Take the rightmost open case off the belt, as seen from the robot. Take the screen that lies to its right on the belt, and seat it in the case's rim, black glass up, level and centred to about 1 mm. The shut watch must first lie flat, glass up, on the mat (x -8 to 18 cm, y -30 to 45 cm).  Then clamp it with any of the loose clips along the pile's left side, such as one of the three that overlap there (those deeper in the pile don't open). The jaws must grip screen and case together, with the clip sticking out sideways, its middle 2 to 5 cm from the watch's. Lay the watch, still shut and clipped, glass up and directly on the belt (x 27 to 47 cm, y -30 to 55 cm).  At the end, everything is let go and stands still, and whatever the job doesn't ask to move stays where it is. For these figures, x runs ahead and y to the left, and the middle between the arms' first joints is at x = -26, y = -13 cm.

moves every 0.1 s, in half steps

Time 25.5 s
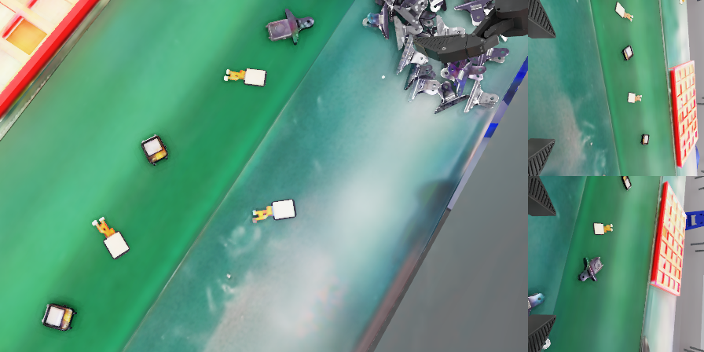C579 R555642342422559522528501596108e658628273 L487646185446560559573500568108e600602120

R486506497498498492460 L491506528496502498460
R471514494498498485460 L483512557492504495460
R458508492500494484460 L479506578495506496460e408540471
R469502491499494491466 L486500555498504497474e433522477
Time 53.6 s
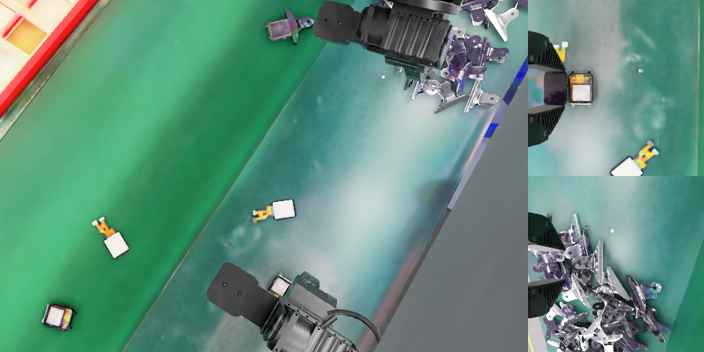C579 R569655332546583530527455585035e592547339 L511666231500600500553500585040e492585145

hold
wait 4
R501516506 L490508506
R503534512 L479516512
R505542513 L474518515
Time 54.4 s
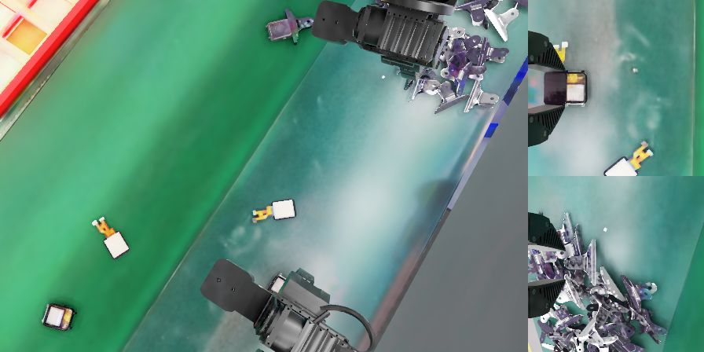C579 R568659334545584530528455585035e591549339 L509668232501600500553500585040e491585146

R508542514e480514493 L473518514
R509534511e482508492 L480516510
R512526512 L487516505e494490513
R511522507 L497514502e493488511
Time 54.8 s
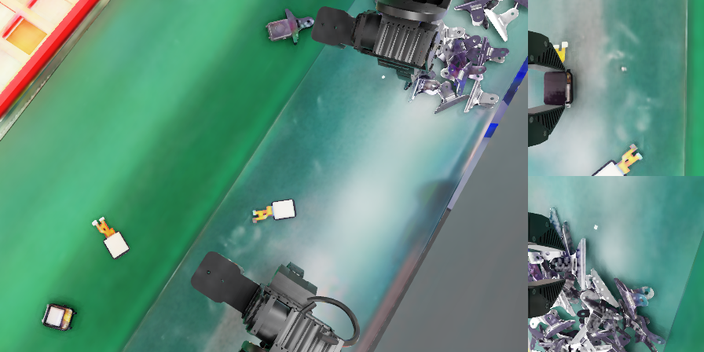C579 R569665336546584530527455585035e589551338 L506671234501600500553499585040e490585149

R512518504 L497512499
R509514504 L500510500
R509514504 L500508500
R508510502 L500508500
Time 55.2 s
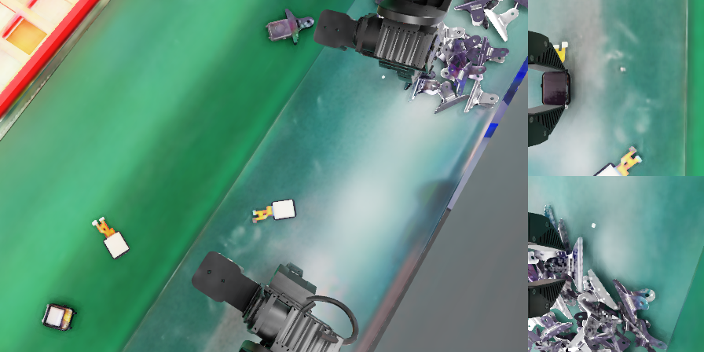C579 R571668337546584530527455585035e589552338 L506672234500600500553500585040e490584149

R507508500 L502508499
R504504500501500497479 L503506498
R504502500501500497479 L505504497e497490502
R503502501500500500485 L507504496e497488502
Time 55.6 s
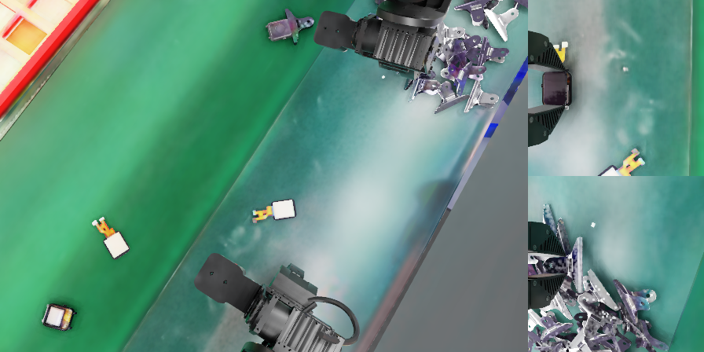C579 R571668337546583530527454585021e589553338 L507674233500600500553500585040e490584149

R503502501500500500494 L507500496
R503502501500500500494 L509500495
R503502501500500500494 L507500496
R503502501500500500504 L506502494
